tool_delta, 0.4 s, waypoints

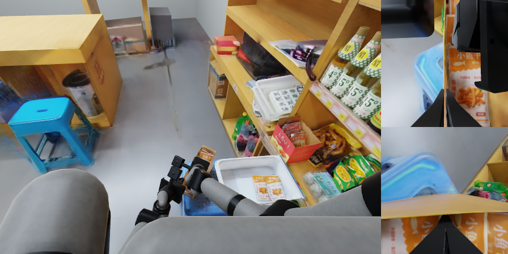R 25 733 461, -3 75 66, 42 -59 69, 0. L -38 734 398, 47 45 76, 85 1 -53, 2. Base. Camera 805, 0 72 70, 100 0 0

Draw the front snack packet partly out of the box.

R497490502502499500500 L502502501499500500498 B500500500
